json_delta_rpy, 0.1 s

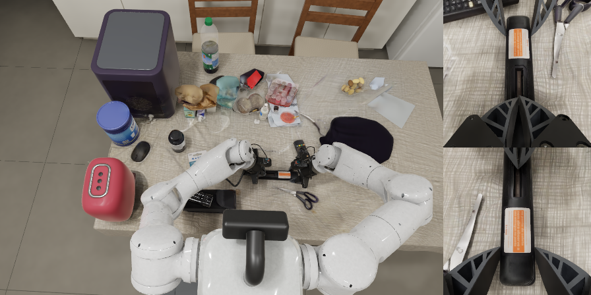R 377 -227 16, 0 42 -91, 100 0 0, 41. L 378 -101 29, 1 -50 -87, -100 0 -1, 9. Camera -24 59 1234, 39 2 -92, 5 -100 0

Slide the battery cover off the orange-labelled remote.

{"right": {"grip": 0.30}, "left": {"position": {"x": 0.2, "y": 1.1, "z": 3.0}}}
